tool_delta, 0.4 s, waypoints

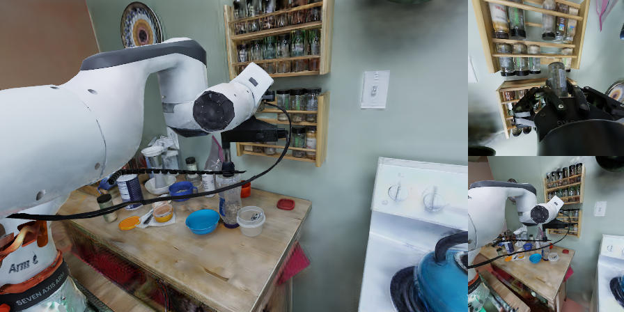R 57 83 721, 28 5 96, -96 1 28, 46. Camera 519, -3 35 94, 100 9 0

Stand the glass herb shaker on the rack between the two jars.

R490510518497493501460
